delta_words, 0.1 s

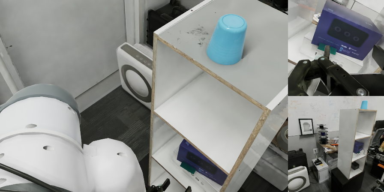R 106 871 347, 57 20 80, 79 -38 -47, 72. Camera 745, 0 78 62, 100 0 0

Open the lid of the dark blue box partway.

R right 16 up 2 away 15 tipnear 10 ccw 4 tipright 10 close 9
